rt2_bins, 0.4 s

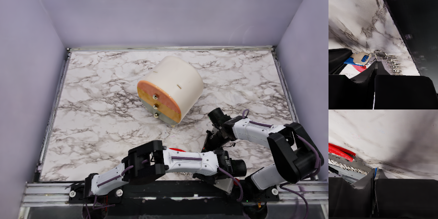R 138 -115 18, -10 45 -89, -43 -83 -37, 4. L 91 -85 25, 20 9 -98, -88 45 -14, 3. Camera -164 38 965, 49 0 -87, -1 -100 0

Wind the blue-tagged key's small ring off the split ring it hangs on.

0 128 129 129 130 129 128 255 128 128 128 127 130 128 255
